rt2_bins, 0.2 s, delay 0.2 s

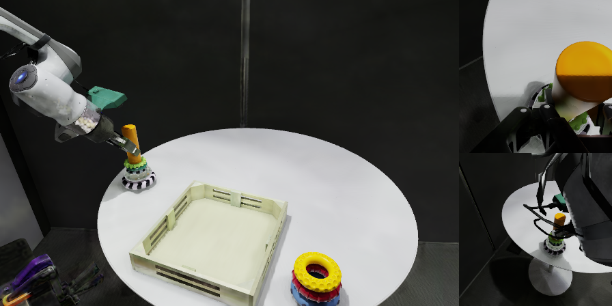R 518 290 120, 63 8 -77, 13 -99 1, 39. Camera 175 -487 548, 61 63 -48, 72 -70 0

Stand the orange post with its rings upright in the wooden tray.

0 128 128 128 128 128 128 254
